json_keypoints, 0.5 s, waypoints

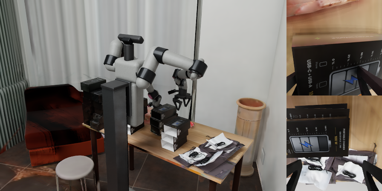R 300 -190 277, -2 -1 -100, 100 -3 -2, 89. L 473 121 57, 43 1 -90, 88 -20 42, 73. Camera -1144 -1067 969, 72 61 -34, 65 -76 0
{"right": {"points": [301.5, -188.8, 397.2, 245.0, -188.5, 278.1, 354.0, -191.7, 276.3]}, "left": {"points": [420.8, 119.5, 165.3, 513.9, 111.3, 76.9, 432.0, 129.8, 37.6]}}

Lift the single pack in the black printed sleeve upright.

{"right": {"points": [301.8, -186.0, 397.2, 245.2, -185.7, 278.1, 354.2, -188.8, 276.3]}, "left": {"points": [420.9, 118.3, 166.1, 510.5, 110.7, 75.3, 432.3, 127.8, 39.2]}}
